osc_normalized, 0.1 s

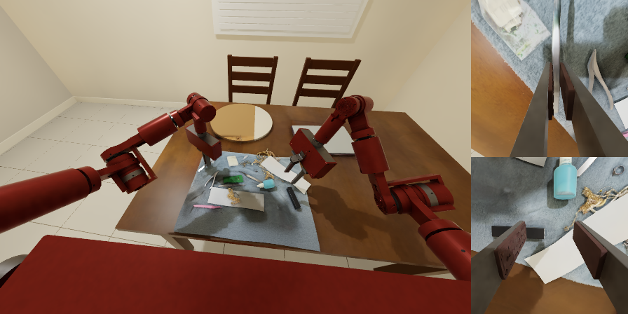R 490 -178 98, -8 24 -97, 95 32 0, 48. L 559 173 52, -1 0 -100, -60 -80 1, 7. Base. Head 6 49. Camera 111 5 616, 66 6 -75, 9 -100 0

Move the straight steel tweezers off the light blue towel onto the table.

[0.000, 0.000, 0.000, 0.000, 0.000, 0.000, -0.02, 0.022, 0.113, 0.035, -0.007, -0.007, -0.173, 1.00, 0.000, 0.000, 0.000, 0.000, 0.000]
